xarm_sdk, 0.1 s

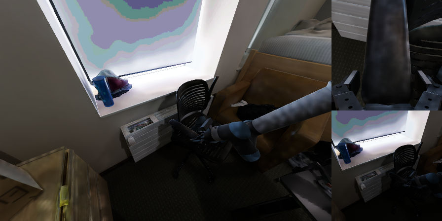R 479 597 -91, 49 38 -79, 61 -79 0, 66. Camera 119 874 488, 74 -15 -65, -18 -98 2
arm.set_servo_cartesian([478.8, 596.9, -90.7, -179.9, -38.1, 37.4])
arm.set_gripper_position(656)

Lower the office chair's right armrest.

arm.set_servo_cartesian([478.5, 597.5, -87.6, -180.0, -38.1, 37.5])
arm.set_gripper_position(678)
